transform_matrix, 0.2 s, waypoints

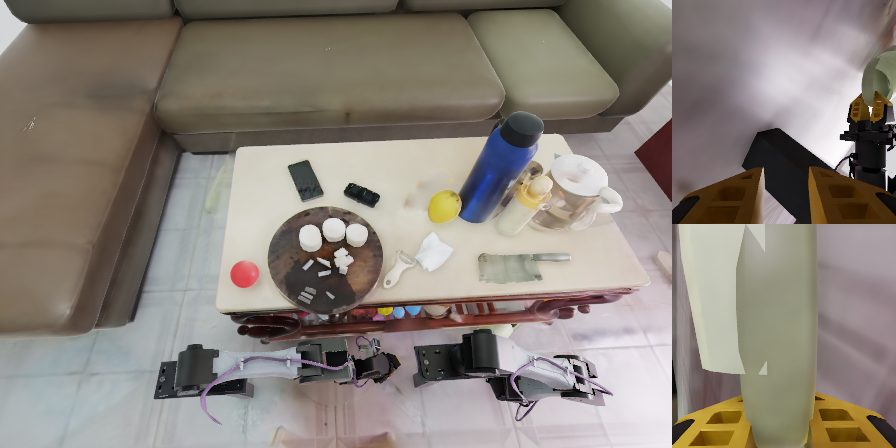R 92 -547 49, 85 -6 -52, -52 -23 -82, 16. L 47 -218 71, 12 -78 -61, 43 -51 74, 19. Camera -107 -3 1290, 53 -3 -85, -6 -100 0
right matrix: 0.067 -0.519 0.852 0.092 -0.972 -0.225 -0.061 -0.547 0.224 -0.825 -0.519 0.049; gripper: 0.016
left matrix: 0.893 0.435 0.116 0.047 0.351 -0.512 -0.784 -0.218 -0.281 0.741 -0.610 0.071; gripper: 0.019

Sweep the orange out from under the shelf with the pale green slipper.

right matrix: 0.033 -0.527 0.849 0.104 -0.966 -0.234 -0.108 -0.556 0.255 -0.817 -0.517 0.043; gripper: 0.001
left matrix: 0.893 0.434 0.116 0.047 0.351 -0.512 -0.784 -0.218 -0.281 0.741 -0.610 0.072; gripper: 0.018
